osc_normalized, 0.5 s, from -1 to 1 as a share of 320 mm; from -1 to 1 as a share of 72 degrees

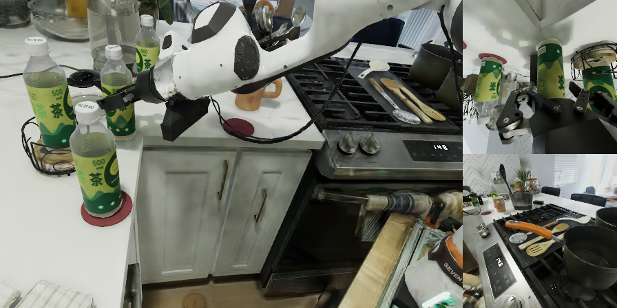R 753 324 105, 82 22 -53, -26 97 1, 88. Camera 210 625 461, 44 -64 -63, -74 -66 15

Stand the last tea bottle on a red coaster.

[0.000, -0.001, -0.001, 0.001, -0.001, -0.003, 0.22]
